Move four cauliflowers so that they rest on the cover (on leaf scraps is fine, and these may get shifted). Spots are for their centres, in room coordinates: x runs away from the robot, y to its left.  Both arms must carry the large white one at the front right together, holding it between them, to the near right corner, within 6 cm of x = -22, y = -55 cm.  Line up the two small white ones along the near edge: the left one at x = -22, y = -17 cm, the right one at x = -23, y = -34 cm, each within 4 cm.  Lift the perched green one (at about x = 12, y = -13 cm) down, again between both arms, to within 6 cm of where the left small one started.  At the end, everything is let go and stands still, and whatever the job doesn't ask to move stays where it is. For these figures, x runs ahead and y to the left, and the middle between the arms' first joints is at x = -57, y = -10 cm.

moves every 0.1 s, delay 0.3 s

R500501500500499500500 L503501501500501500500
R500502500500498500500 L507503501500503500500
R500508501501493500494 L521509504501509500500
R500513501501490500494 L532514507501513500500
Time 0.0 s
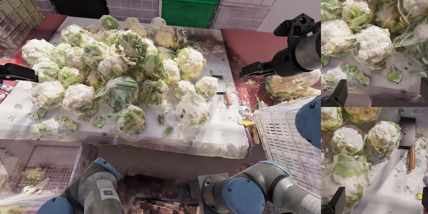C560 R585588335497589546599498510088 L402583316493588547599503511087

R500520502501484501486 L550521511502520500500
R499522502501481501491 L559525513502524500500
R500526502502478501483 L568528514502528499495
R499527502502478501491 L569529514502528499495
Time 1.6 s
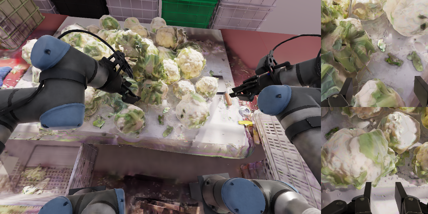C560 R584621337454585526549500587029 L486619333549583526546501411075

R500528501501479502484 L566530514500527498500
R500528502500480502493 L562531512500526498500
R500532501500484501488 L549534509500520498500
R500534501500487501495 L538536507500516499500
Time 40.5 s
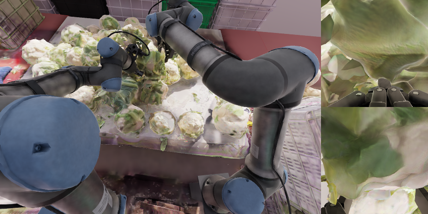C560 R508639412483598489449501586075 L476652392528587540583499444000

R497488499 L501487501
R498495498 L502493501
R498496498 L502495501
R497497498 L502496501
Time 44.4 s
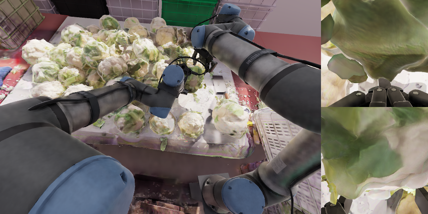C560 R562647390484598487437500577075 L534660365520587544590500457000

R503535495 L508531498
R500532497 L505528500
R499528497 L503525500
R498522499 L502518501
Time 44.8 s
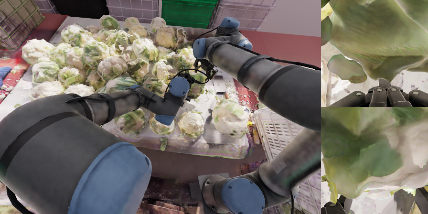C560 R566659389485598487436500577075 L538672363519587544591501459000

R498517498 L502513500
R499511500 L501507500
R500507500 L501504500
R501504501 L500501499
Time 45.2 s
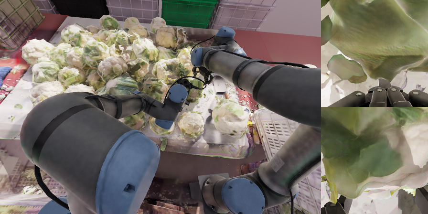C560 R566667389485598487436500577075 L538680363520587545591501458000

R502502503 L499501498
R504501505 L497501497
R506501506 L495501496
R506500505 L495500496
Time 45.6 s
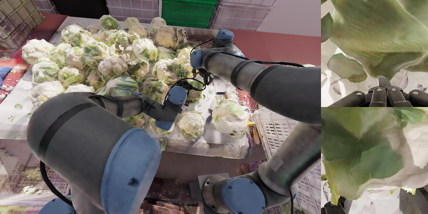C560 R566669389485598487436500576075 L538681363520587545591501458000

R506500505 L495500496
R504500504 L497499497
R503500502 L498499498
hold
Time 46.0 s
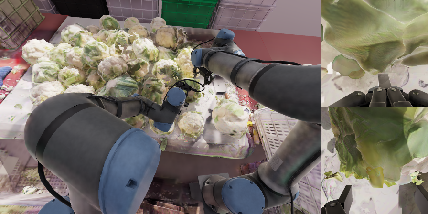C560 R568669391484598487436500576075 L537682361520587545591501458000

hold
hold
hold
R501498500 L499498499
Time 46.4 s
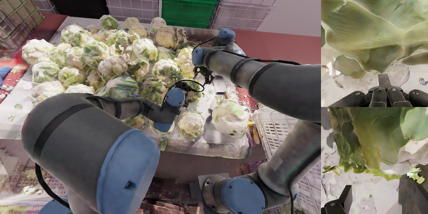C560 R569669392484598486436500576075 L537681361520587545591500458000

R501497501 L499497499
R501490502 L498492496
R502484503 L497488493
R503474503 L495479489
R505469504 L494474487
R504460504 L494465487
R504455504 L495459488
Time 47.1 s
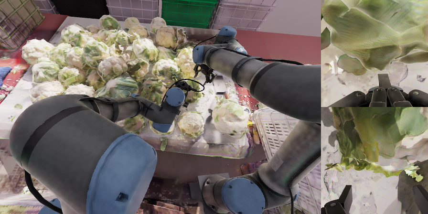C560 R570665392484598486436501576075 L535677359520587545591500458000

R504447501 L495451488
R505444498 L494448487
R508445488 L490446481500499500518
R510448480 L486446476500499500518
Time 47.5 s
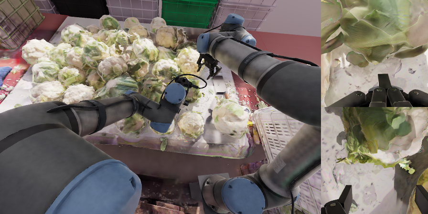C560 R571650394484598486436501576075 L533663355520587545591500458000

R514452468501499500507 L480449465500500500540
R516454461501499500507 L476452459500500500530
R518458456500500500510 L474455455500500500540
R518461455 L474456455500500500538
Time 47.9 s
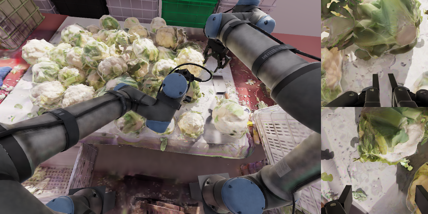C560 R575631387484598486435500576075 L529644346520587545591500459019

R516467462500500500505 L478463462500500500540
R513472467 L481469468500500500529
R508483481 L489482481499500500520
R505490488 L493490488499500500508
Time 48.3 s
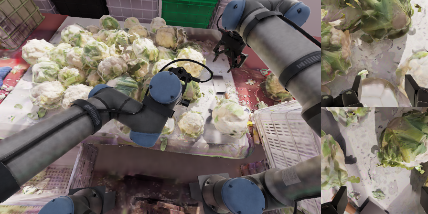C560 R581617372485598486435500576085 L520627330520587546591500458067

R502497496 L498498496
R501498497 L499498499
hold
hold
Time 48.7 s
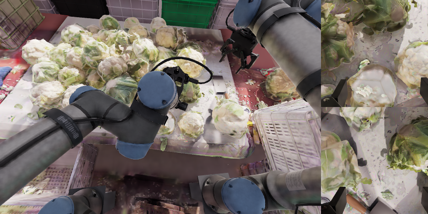C560 R583612367485598486435500576087 L517622325521587545591500459087

hold
hold
hold
hold
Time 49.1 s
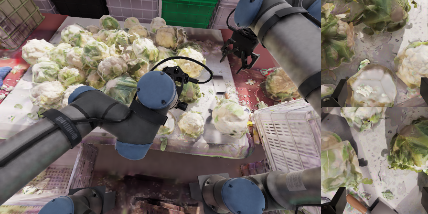C560 R583612366485598487435500576087 L517622325521587545591500459087

hold
hold
hold
hold
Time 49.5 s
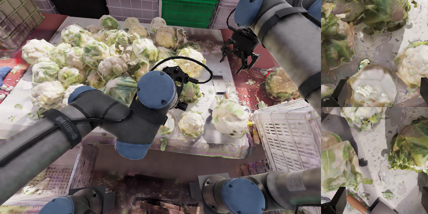C560 R583612366485598487435500576087 L517622325521587545591500459087

hold
hold
hold
hold
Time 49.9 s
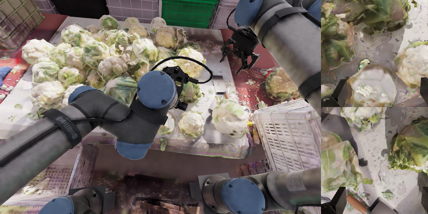C560 R583612366485598487435500576087 L517622325520587545591500459087

done
